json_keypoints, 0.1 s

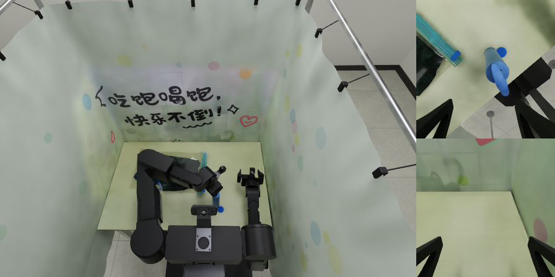R 445 -245 137, 94 -3 -35, -3 -100 1, 99. L 294 -21 253, 4 -7 -100, -72 -69 2, 73. Camera -154 -36 1358, 56 2 -83, 1 -100 -2
{"right": {"points": [332.8, -240.8, 179.0, 447.0, -185.0, 136.4, 443.5, -304.2, 137.9]}, "left": {"points": [288.4, -12.6, 372.6, 260.1, -53.5, 253.9, 326.9, 11.1, 252.1]}}

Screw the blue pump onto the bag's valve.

{"right": {"points": [331.8, -241.6, 176.0, 446.0, -185.8, 133.4, 442.5, -305.0, 134.9]}, "left": {"points": [286.9, -26.9, 373.1, 256.9, -64.4, 253.5, 323.4, 2.3, 252.9]}}
